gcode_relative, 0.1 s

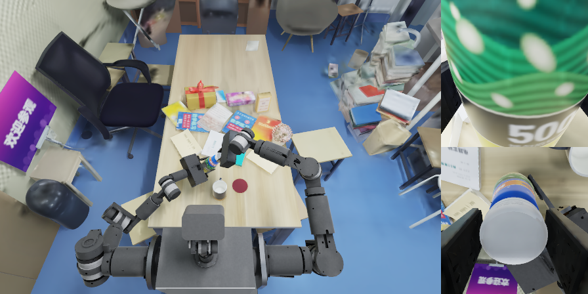R 506 -44 259, 23 36 -90, -97 12 -20, 41. L 537 13 133, 58 -67 -47, -81 -43 -39, 67. Camera -157 -41 1295, 57 -1 -82, -1 -100 0

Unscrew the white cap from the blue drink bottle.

T1 G91 G1 X-2.7 Y-4.2 Z10.0 A-0.8 B-1.0 C3.1 S0.0
T2 G91 G1 X0.0 Y0.0 Z0.0 A0.0 B0.0 C0.0 S25.7
